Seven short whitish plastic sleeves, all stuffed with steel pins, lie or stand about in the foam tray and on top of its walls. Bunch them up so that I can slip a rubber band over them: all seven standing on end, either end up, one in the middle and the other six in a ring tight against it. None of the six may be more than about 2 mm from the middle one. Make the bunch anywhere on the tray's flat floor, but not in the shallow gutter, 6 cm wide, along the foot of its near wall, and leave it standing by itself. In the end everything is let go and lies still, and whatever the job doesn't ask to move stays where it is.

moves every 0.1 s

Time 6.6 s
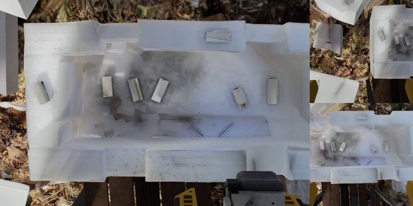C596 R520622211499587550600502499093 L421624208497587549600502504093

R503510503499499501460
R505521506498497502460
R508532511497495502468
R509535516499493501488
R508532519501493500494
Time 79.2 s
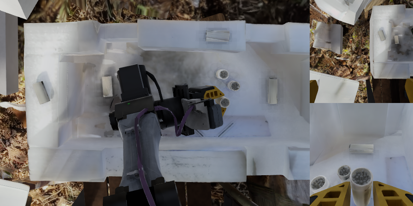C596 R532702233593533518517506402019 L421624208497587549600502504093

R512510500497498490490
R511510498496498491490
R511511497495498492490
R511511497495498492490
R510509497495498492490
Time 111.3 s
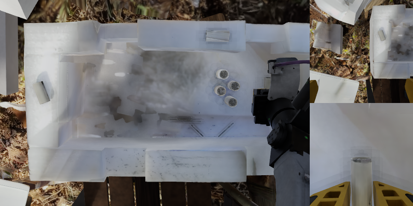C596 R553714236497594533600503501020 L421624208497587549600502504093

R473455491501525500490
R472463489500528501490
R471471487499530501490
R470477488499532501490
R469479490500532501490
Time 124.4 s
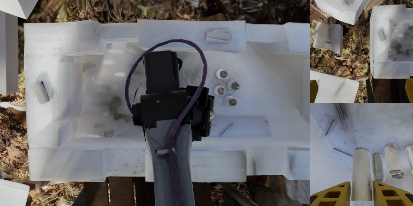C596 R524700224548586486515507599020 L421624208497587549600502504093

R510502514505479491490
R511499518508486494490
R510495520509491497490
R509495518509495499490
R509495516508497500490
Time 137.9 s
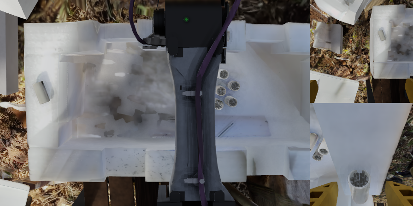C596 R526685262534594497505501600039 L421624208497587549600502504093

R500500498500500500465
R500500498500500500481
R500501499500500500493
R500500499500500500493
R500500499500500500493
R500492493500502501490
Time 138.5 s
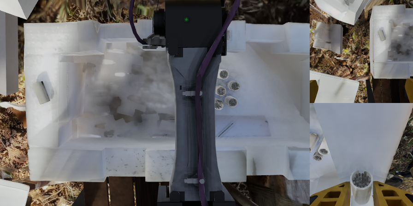C596 R526685262534594497505501600019 L421624208497587549600502504093

R500483487500503502490
R499478480500509505490
R497472476501514508490
R497472479503520511490
R498474480504523513490
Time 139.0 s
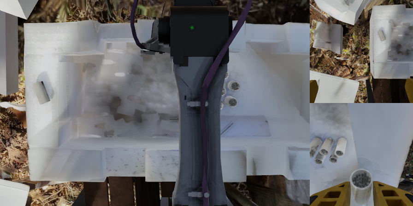C596 R524682256526596493518503598019 L421624208497587549600502504093

R498479483505524514490
R497484484506525514490
R494485486507525515490
R493484490509525514490
R494482497512525513490
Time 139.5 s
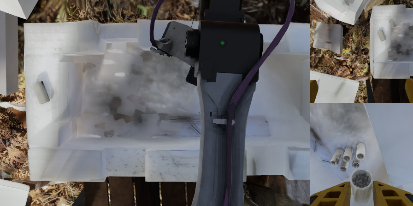C596 R523680247508599488546507589019 L421624208497587549600502504093

R495483501514525513490
R495484503516525512490
R495485505517525512490
R495486509518525511490
R496486514519525511490
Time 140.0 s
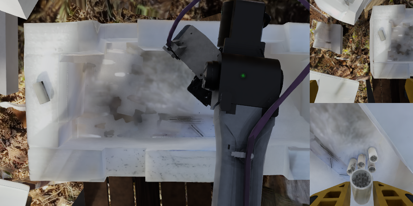C596 R521680243493600498570507571019 L421624208497587549600502504093

R497487516520525510490
R498488517520526509490
R498487517521526508490
R499486519522526507490
R500485521523525506490
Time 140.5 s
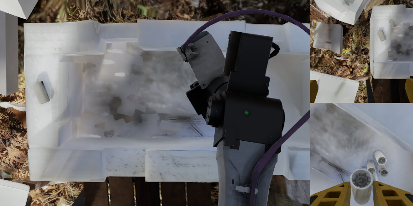C596 R519682240486598511586507550019 L421624208497587549600502504093

R501484523524525505490
R501484523524525504490
R501483524525525504490
R502482525525525502490
R503481526526526501490
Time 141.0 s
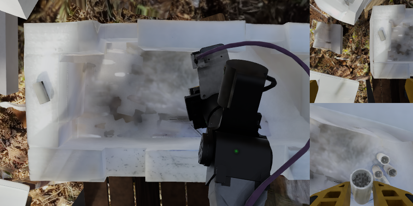C596 R518684240487594530597506522019 L421624208497587549600502504093

R504481526526526499490
R504480526526526498490
R506479526527526496490
R508478526527527495490
R508478525527527494490
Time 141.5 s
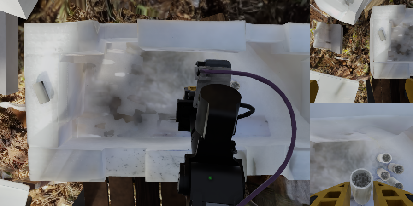C596 R516687239501588548600504492019 L421624208497587549600502504093

R509478526527528493490
R510479525527529492490
R511480524527529492490
R511479522527530491490
R512480521526530490490
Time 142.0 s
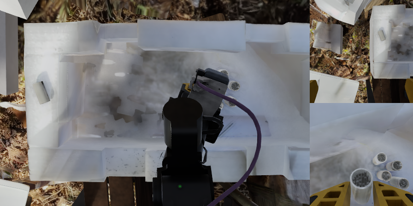C596 R516689241523578559593500464019 L421624208497587549600502504093

R511482520525530490490
R512488517523530489490
R512494512521531489490
R511495509520531488490
R511494507520531487490
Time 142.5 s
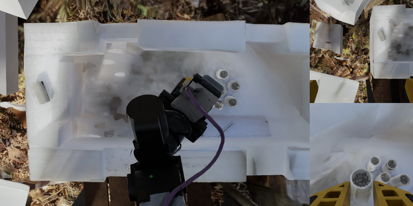C596 R518692241549565558578497438019 L421624208497587549600502504093

R510491508520531486490
R509488511521530485490
R508487510520530485490
R508491504517530484490
R508495499514530482490
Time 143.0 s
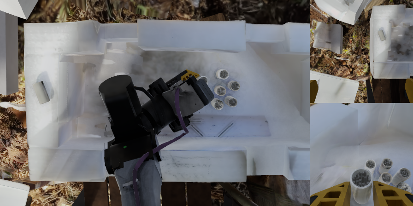C596 R519694244573549547554501416019 L421624208497587549600502504093

R507505495510524484490
R507514492507519485490
R510519490504512488490
R511519495503507490490
R508509499504504491490
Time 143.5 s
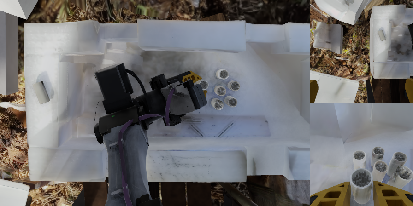C596 R521703242584541534538501407019 L421624208497587549600502504093

R509505503504503492490
R509506505504502492490
R509505506504501493490
R510505506503501493490
R511504505502501493490
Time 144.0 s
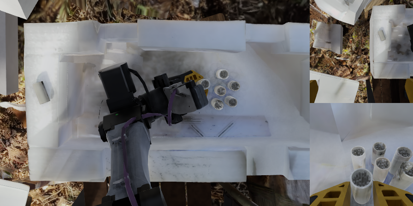C596 R522706242585540535536504407019 L421624208497587549600502504093

R510504504501501492490
R510505503500501492490
R510505503500501492490
R509504502500501492490
R510503502500501492490
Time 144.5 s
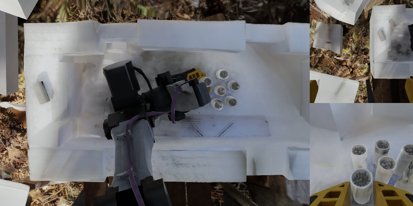C596 R524709243585540535536505407019 L421624208497587549600502504093

R510504502500500492490
R509502502499500492490
R508501501499501492490
R506499502500501493490
R506498502500501493490
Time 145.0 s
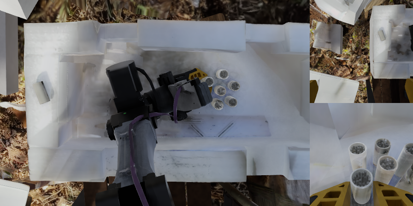C596 R524710243585540535537504407019 L421624208497587549600502504093

R506497502500501493490
R506498501500501493490
R505497501500501493490
R503496502501501495490
R502495503501501497490
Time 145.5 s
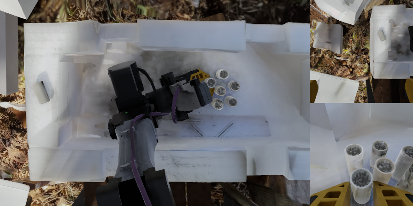C596 R526711243587535534536501407019 L421624208497587549600502504093

R500495504
R500497504
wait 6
R500502499
R500502499
R500501499
R499501499
hold
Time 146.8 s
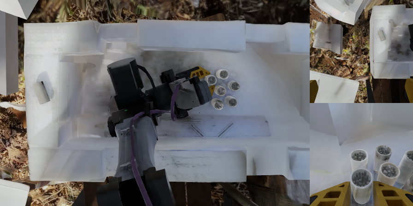C596 R526709244588534534536502407019 L421624208497587549600502504093

R497501498
R495502498
R495504498
R496505499
R497504499
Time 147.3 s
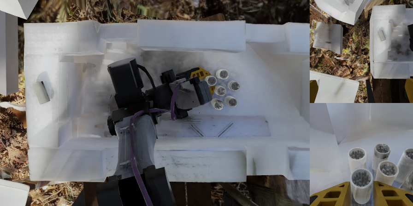C596 R526710243588534533535501406019 L421624208497587549600502504093

R497502499
R496501500501499500514
R496500500501499500511
R496500500501499500508
R497500500
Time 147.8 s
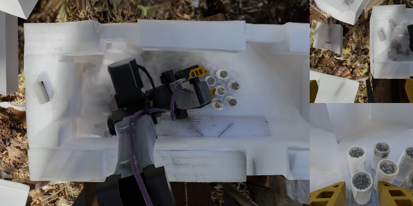C596 R526711243588534533535501406030 L421624208497587549600502504093

R497500500
hold
R497497499
R495494498
R493491497
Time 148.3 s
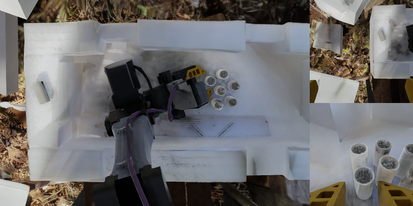C596 R525711244587534534536502407030 L421624208497587549600502504093

R492488497
R490482496
R487476497501500500500
R477467502500495503514
R468459506500490506514
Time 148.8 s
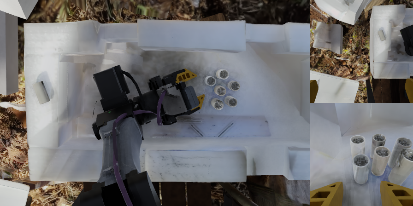C596 R520710241587535535538499407036 L421624208497587549600502504093

R460454511500483509508
R456457509497479510500
R457468506494475508500
R457475506494473507500
R458478504495472506500
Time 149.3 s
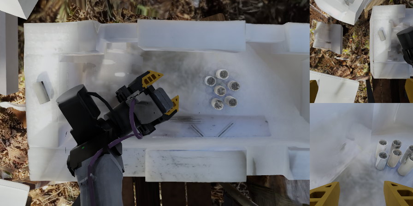C596 R502696242571543556562500421043 L421624208497587549600502504093

R457476505497471506500
R456473506499470506500
R456472506500469506500
R456471505500469506500
R456470505500469506500
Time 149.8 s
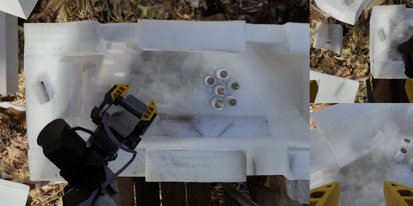C596 R489691239550549572583498444043 L421624208497587549600502504093

R455469503500468506500
R454470502500468506500
R453471499500467506500
R451472498500467505500
R449474496500466505500
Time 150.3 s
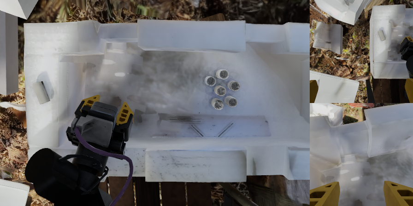C596 R473684236519555582598498479043 L421624208497587549600502504093

R447474496501466505500
R445476495501466505500
R446476496501468505500
R456478498503474506500
R460478503503478506500
